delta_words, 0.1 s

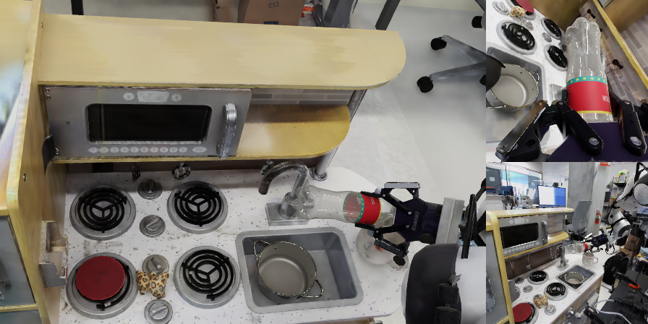R 377 771 557, -83 38 40, 3 -69 72, 54. Camera 949, 14 76 63, 98 -18 0

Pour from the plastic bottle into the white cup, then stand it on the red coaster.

R right 1 down 2 tipaway 0 close 41
